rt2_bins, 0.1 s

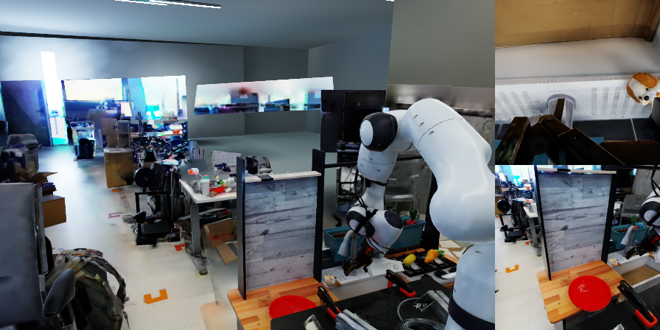R 570 -159 72, 50 0 -87, 2 100 1, 86. Camera -351 598 763, 93 -30 -22, -31 -95 0

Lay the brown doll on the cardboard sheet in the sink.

0 128 135 128 129 126 126 6
